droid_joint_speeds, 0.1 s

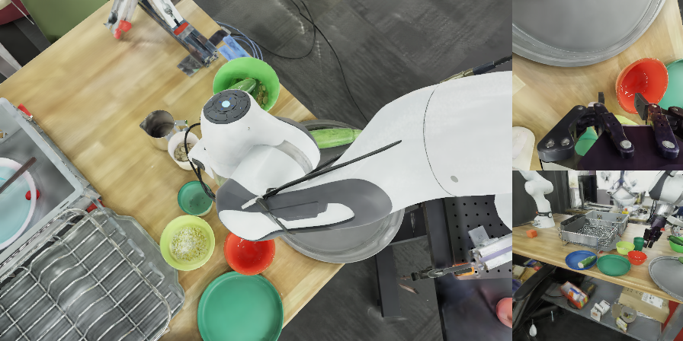R joints 11 35 -18 -109 39 133 -42, 604 -10 94, -5 30 -95, -12 94 31, 47. Camera 590 119 945, -2 -25 -97, -100 5 0

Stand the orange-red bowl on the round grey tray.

[-0.02, 0.00, 0.01, 0.01, -0.01, 0.00, 0.00, 0.47]
